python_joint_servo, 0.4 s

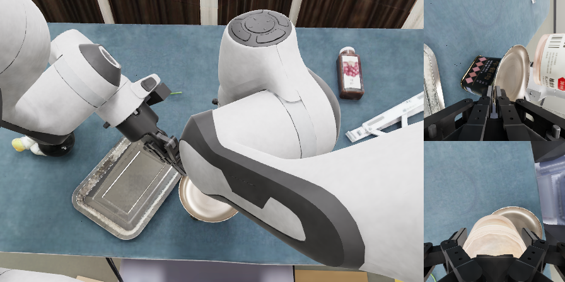R joints 23 -22 14 -155 6 133 86, 311 -18 201, 1 -1 -100, -99 16 -1, 78. L joints 1 2 -1 -149 -48 113 18, 317 101 125, -37 -68 -63, -30 -56 77, 4. Camera 3 -3 811, 49 6 -87, 12 -99 0
right.servo_j([0.404, -0.381, 0.239, -2.699, 0.112, 2.329, 1.504])
right.gripper.move(0.078)
left.servo_j([0.013, 0.043, -0.019, -2.603, -0.830, 1.965, 0.314])
left.gripper.move(0.004)

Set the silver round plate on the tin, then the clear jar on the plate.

right.servo_j([0.440, -0.368, 0.282, -2.728, 0.152, 2.370, 1.550])
right.gripper.move(0.038)
left.servo_j([0.016, 0.067, -0.015, -2.597, -0.811, 1.971, 0.305])
left.gripper.move(0.000)
